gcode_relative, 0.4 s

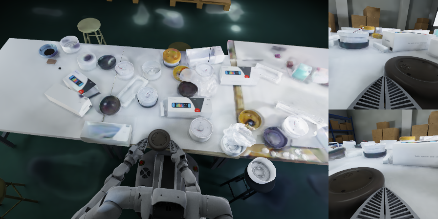R 471 -4 24, 87 40 -28, 40 -91 -6, 0. L 471 187 19, 88 -38 -28, -38 -92 6, 0. Camera -112 25 1411, 53 3 -85, 10 -99 2

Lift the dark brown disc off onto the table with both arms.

T1 G91 G1 X0.0 Y0.2 Z-3.1
T2 G91 G1 X0.2 Y0.3 Z-3.7 A0.0 B0.0 C0.0 S1.4
